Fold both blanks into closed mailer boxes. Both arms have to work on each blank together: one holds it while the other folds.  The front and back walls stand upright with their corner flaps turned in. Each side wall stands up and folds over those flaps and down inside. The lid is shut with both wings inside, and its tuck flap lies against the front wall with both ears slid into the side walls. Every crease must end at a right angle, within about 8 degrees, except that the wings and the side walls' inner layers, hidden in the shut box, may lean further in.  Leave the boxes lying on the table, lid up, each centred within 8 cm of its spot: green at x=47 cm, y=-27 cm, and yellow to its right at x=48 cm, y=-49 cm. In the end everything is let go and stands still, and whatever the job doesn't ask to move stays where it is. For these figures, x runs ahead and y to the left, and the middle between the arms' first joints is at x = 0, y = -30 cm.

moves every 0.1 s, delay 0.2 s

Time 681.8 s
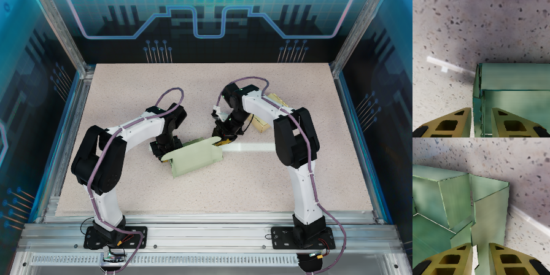C561 R511728371451583473578556529005 L466733358501600498593500538017

R507521505 L506499507510501487500
R506521504 L507497507513501482500
R505521503 L507489509516501479500
R505521503 L509485512518500476500
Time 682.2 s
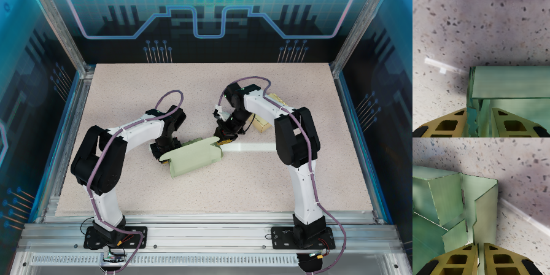C561 R512728372450583473578556528004 L466736358504600500593497537017

R505521503 L510486512518500476500
R504520503 L508489509517500477500
R502515502 L506490507516500478500
R502515501501499496498 L507489508513501482500
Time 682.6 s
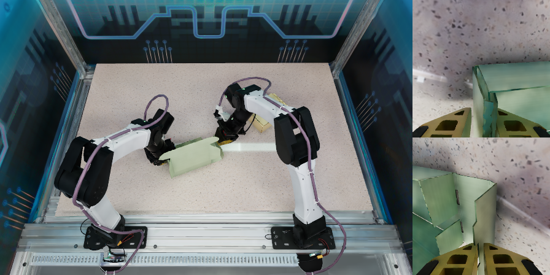C561 R513729372450582473578557528003 L465735358520597511590477538017

R502515501500499496498 L509487509510502487500
R503515501500499496498 L508488508508502491500
R504515501500499496498 L508489505507502493500
R503515501501499496498 L506490504506502494500
